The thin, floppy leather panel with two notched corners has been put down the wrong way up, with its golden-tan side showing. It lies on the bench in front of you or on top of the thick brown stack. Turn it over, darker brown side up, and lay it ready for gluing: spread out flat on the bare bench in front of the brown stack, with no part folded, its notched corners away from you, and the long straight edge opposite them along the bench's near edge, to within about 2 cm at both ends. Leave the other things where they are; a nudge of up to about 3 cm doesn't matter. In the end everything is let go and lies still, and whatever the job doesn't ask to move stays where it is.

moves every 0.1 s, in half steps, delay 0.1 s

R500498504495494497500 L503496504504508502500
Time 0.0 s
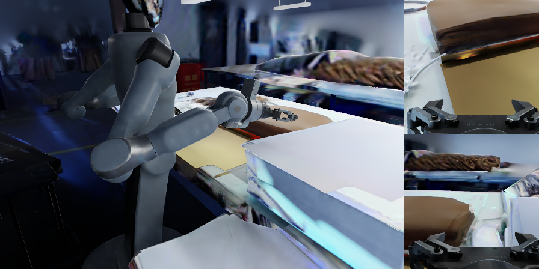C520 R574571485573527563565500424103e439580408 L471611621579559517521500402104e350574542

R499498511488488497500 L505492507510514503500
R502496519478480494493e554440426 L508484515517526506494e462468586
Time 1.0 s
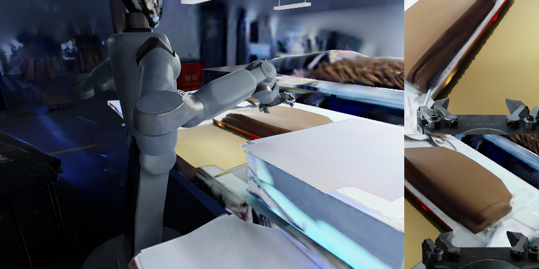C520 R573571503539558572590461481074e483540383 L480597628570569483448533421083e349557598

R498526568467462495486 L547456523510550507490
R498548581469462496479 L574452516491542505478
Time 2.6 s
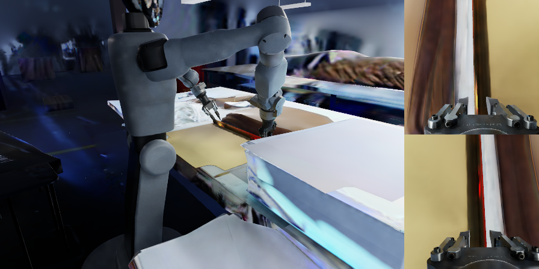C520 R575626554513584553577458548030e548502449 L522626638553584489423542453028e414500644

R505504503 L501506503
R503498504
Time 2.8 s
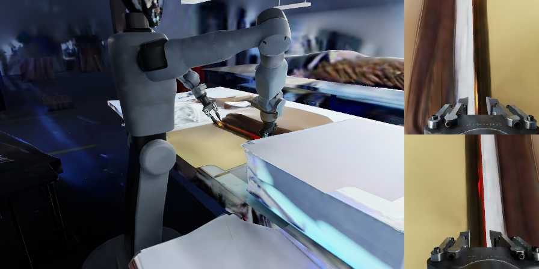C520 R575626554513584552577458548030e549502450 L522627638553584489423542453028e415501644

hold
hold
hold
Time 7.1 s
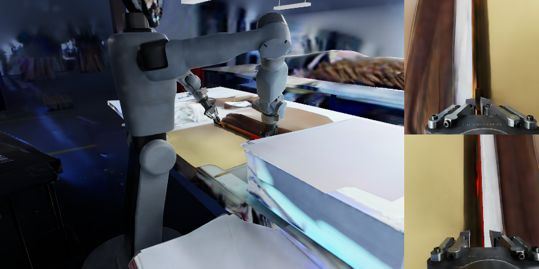C520 R577630556513584553576457548022e550505453 L524632639554583489423544453009e420503644

R502510501500500500475
R504508500500500500483
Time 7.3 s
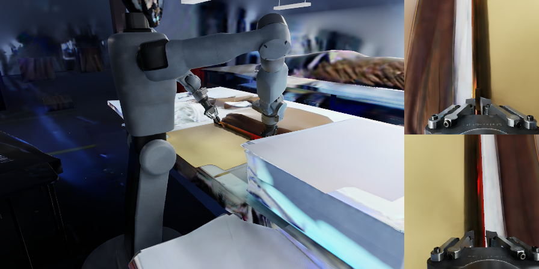C520 R577630557513584553576457548010e550506453 L524632639554583489423544453009e420503644

R503504499500500500492
R503502499500500500492
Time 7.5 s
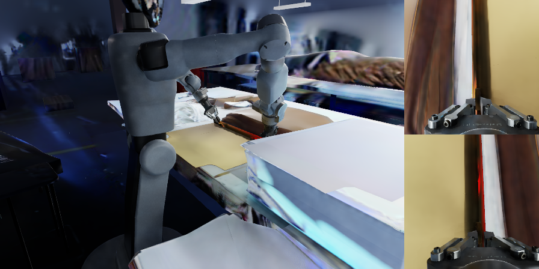C520 R577631557513584553576457549009e550506453 L524632639554583489423544453009e420503644

R501502498500500500492
hold
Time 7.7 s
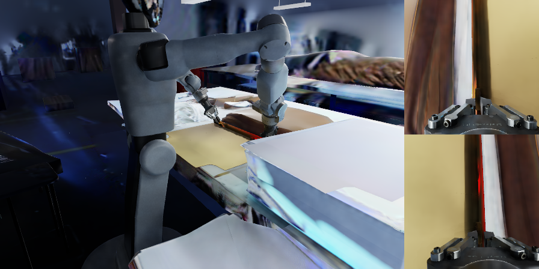C520 R577631557513584553576457549009e550506453 L524632639554583489423544453009e420503644

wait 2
R501482498 L501482498
R501462498 L502462496
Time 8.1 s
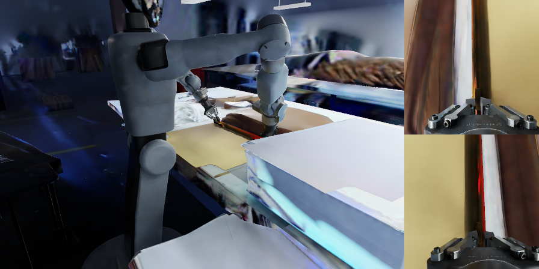C520 R577630557513584553576457549009e549505453 L524631639554584489423543453009e419503644

R506430496 L507428495
R507410495501504498492 L510406494
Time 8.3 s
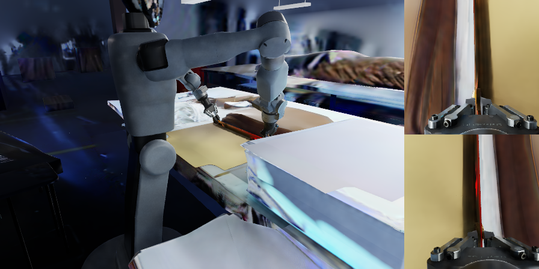C520 R577622556513584553576458549009e548500450 L524623639553584489423543453009e415500643

R511396496 L514394494
R508396497 L512394493500500500492
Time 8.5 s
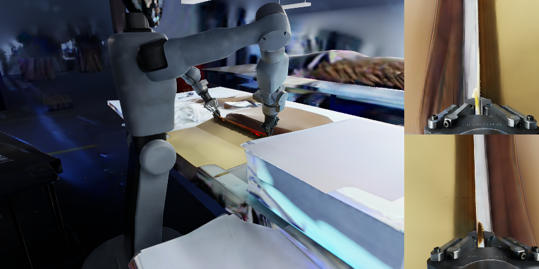C520 R577612556513584553577457548009e546495447 L524613639553584489423542453009e410497643

R515386501 L516384494
R517378502 L521374497500500496492
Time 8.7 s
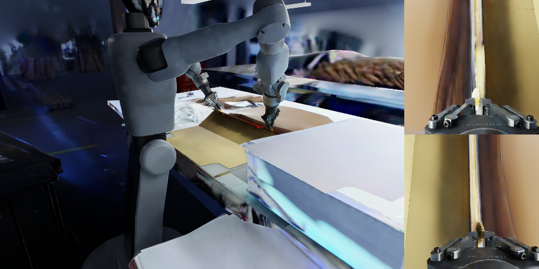C520 R578604556513584553577458548009e544491445 L525606638552585489422541453009e407495642

R521372503502502496492 L527370500501500494492e461488490
R521374502e472460466 L527372500
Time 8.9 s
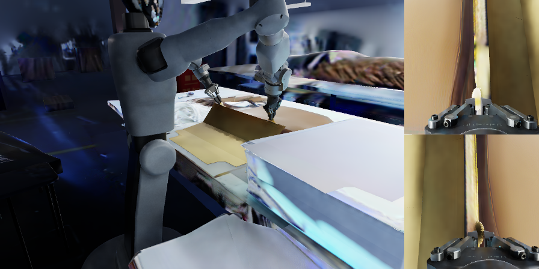C520 R580589556514584553577457548009e541485441 L527591638553584490423542452009e403493640

R521376502502500496492e473466469 L527370500
R522374504 L528368502501500494492
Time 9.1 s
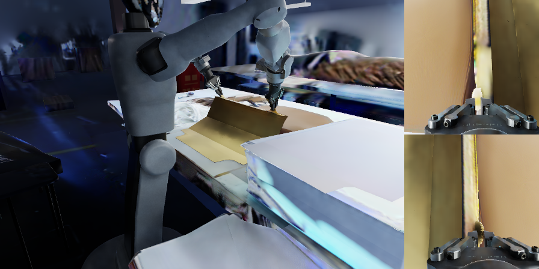C520 R581580556514584553576457548009e539482439 L528582638553584489423542452009e401492640

R522376504504502495492 L530370503504500493492
R522378504 L528376502503500495492
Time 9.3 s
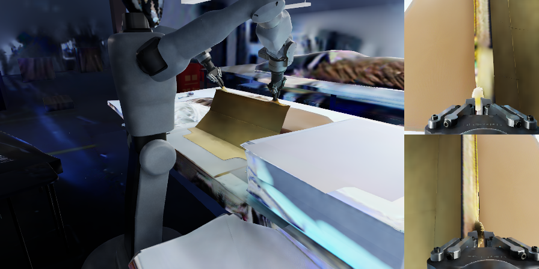C520 R583568557515583553576455548009e537479438 L530570639554584490424544452009e401488638

R521384503 L526380502
R524384505 L528380502
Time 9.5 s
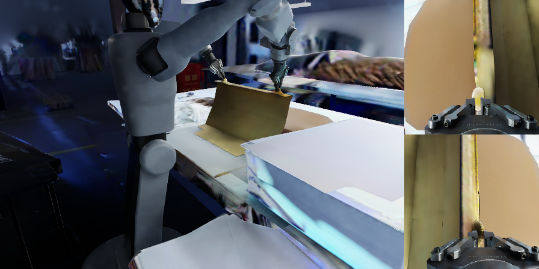C520 R585557557516583554576455547009e535476437 L532559639554584490424544453009e402485637

R522386506 L527382504e513474491
R522384506502500496492 L527380504503502495492e516474490
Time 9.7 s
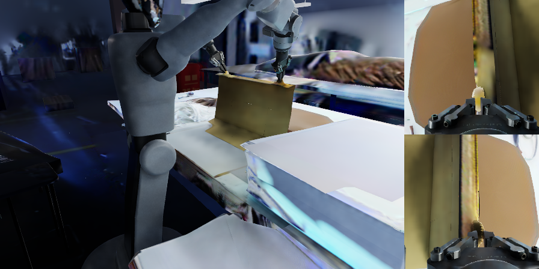C520 R587544557516583554576455547009e532471438 L535545639554584491424544453009e403481636

R517398506 L524396505501500494492
R515412505 L520410505
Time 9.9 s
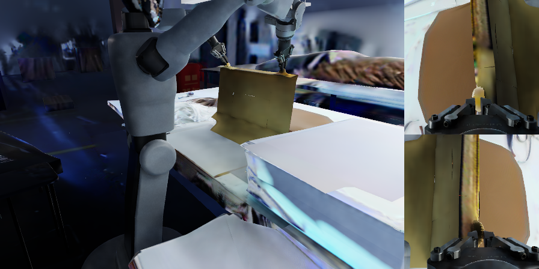C520 R589535557516583554576454547009e531469439 L536536640555583491424545453009e405478634

R509426504 L513420504
R508428506504500497492 L513424504
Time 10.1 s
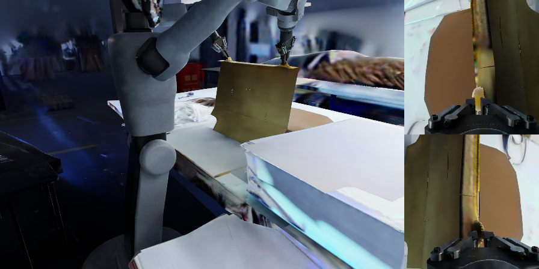C520 R590529558516583554576454547009e530467440 L537531640555583491424545453009e406476633

R507444504 L512440503
R504458502 L508452502502502496492
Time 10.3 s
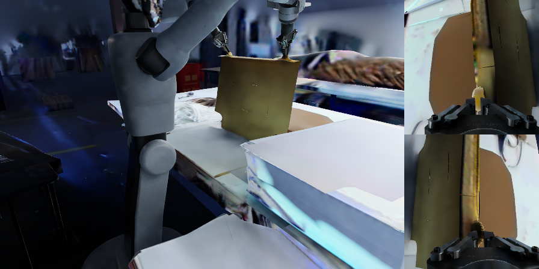C520 R590524558517582555575453546009e529466441 L538525641555583491424545452009e407474632

R501478503 L504472500
R501488503 L505484498
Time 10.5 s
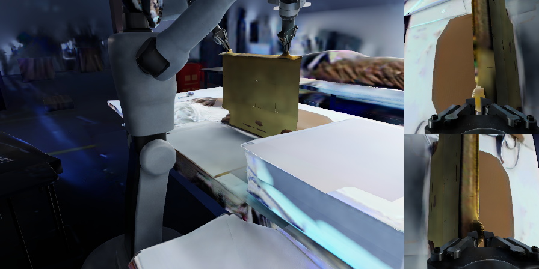C520 R591521558517582555575453546009e529465441 L538523641556583491425546453009e408473632

L504492495
L504492495
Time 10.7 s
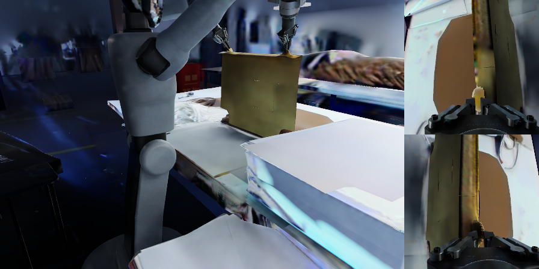C520 R591521558517582555575453546009e529465441 L538523641556583491425546453009e408473632

L504492497
L504492497
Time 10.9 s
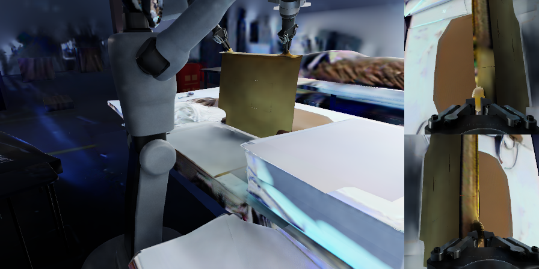C520 R591521558517582555575453546009e529465441 L538523641556583491425546453009e408473632

L502494496
L502496496
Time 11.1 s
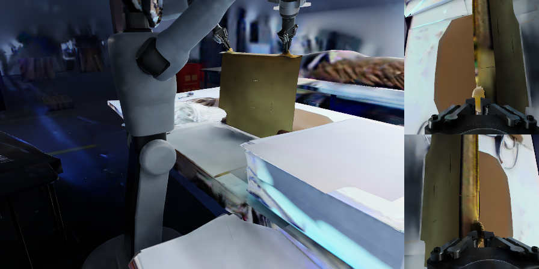C520 R591521558517582555575453546009e529465441 L538522641556582491425546453009e408473632

L502496496
L502498496
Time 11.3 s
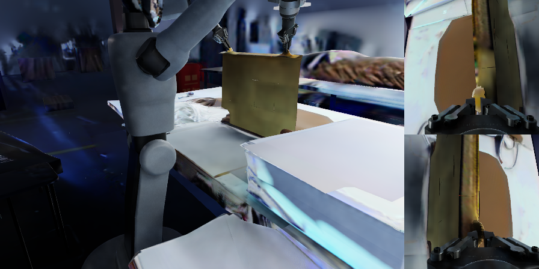C520 R591521558517582555575453546009e529465441 L538522641556582491425546453009e408473632

L501498498
hold
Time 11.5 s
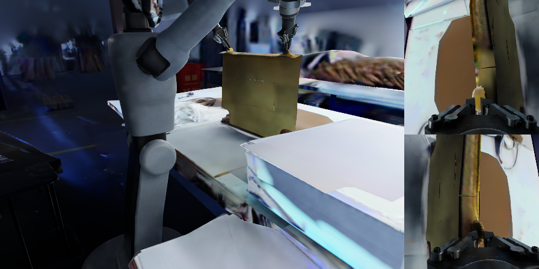C520 R591521558517582555575453546009e529465441 L538522641556582491425546453009e408473632

hold
hold
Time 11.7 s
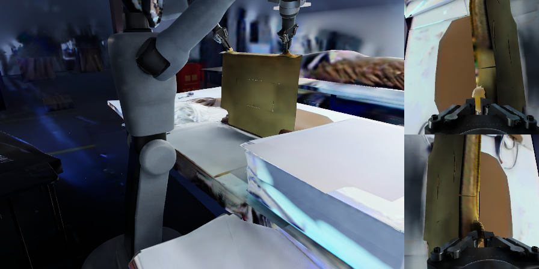C520 R591521558517582555575453546009e529465441 L538522641556582491425546453009e408473632

hold
hold
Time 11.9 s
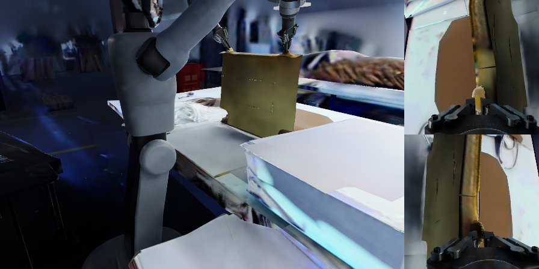C520 R591521558517582555575453546009e529465441 L539522641556582491425546453009e408473632

hold
hold
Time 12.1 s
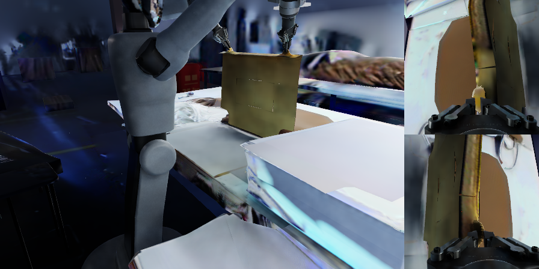C520 R591521558517582555575453546009e529465441 L539522641556582491425546453009e408473632

hold
hold
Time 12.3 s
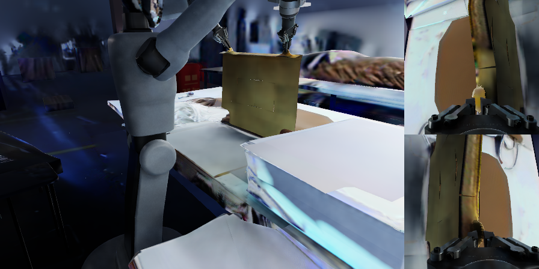C520 R591521558517582555575453546009e529465441 L539522641556582491425546453009e408473632

hold
hold
